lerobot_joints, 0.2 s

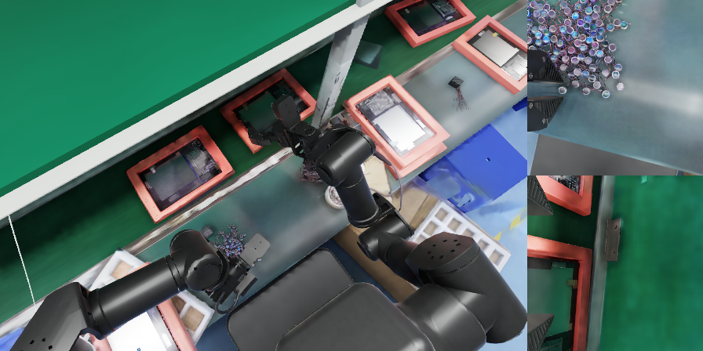R joints -15 -9 -1 -124 -11 79 4, 589 -224 137, 80 13 -58, 16 -99 0, 108. L joints -93 34 -112 -125 122 64 43, 230 80 24, 1 -1 -100, -97 -24 0, 16. Camera 207 20 924, 26 -18 -95, -56 -83 0
{"right_j1.pos": -15.0, "right_j2.pos": -9.1, "right_j3.pos": -1.2, "right_j4.pos": -124.5, "right_j5.pos": -11.3, "right_j6.pos": 78.5, "right_j7.pos": 3.8, "right_grip.pos": 100, "left_j1.pos": -93.5, "left_j2.pos": 34.0, "left_j3.pos": -111.9, "left_j4.pos": -124.5, "left_j5.pos": 122.1, "left_j6.pos": 64.5, "left_j7.pos": 42.8, "left_grip.pos": 15}

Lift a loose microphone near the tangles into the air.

{"right_j1.pos": -15.0, "right_j2.pos": -9.1, "right_j3.pos": -1.2, "right_j4.pos": -124.5, "right_j5.pos": -11.3, "right_j6.pos": 78.5, "right_j7.pos": 3.8, "right_grip.pos": 100, "left_j1.pos": -92.6, "left_j2.pos": 34.0, "left_j3.pos": -112.1, "left_j4.pos": -124.2, "left_j5.pos": 121.0, "left_j6.pos": 64.3, "left_j7.pos": 42.3, "left_grip.pos": 15}
